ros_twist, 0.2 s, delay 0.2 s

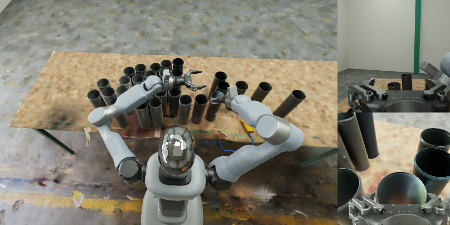R 545 -268 238, 65 24 -72, 34 -94 0, 95. L 514 -156 457, 20 -98 -2, -98 -20 -6, 103. Camera -198 14 1224, 53 3 -85, 4 -100 -1

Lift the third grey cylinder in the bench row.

right_twist: {linear: {x: -0.089, y: -0.032, z: 0.109}, angular: {x: 0.02, y: 0.03, z: -0.51}}
right_gripper: {position: 0.096}
left_twist: {linear: {x: 0.000, y: 0.000, z: 0.000}, angular: {x: 0.00, y: 0.00, z: 0.00}}
left_gripper: {position: 0.103}
